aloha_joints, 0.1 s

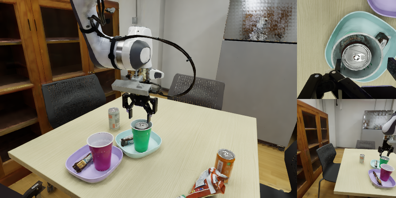R joints -20 23 13 -123 -10 146 -1, 568 -63 143, 1 0 -100, 0 100 0, 76. Camera -14 -329 481, 87 34 -36, 38 -93 2
[-0.354, 0.406, 0.236, -2.151, -0.182, 2.548, -0.021, 0.87]

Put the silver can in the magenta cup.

[-0.259, 0.458, 0.257, -2.025, -0.191, 2.457, 0.093, 0.94]
